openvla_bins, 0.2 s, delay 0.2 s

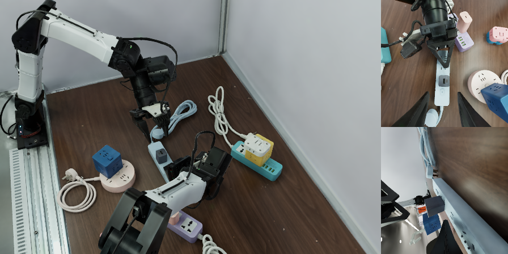R -66 119 1055, -61 -19 77, 23 89 39, 0. L -95 25 1051, 26 94 23, -88 33 -34, 51. Camera 896, 0 -69 -73

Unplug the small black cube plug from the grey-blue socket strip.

128 128 128 128 128 128 0 128 128 128 128 127 129 141
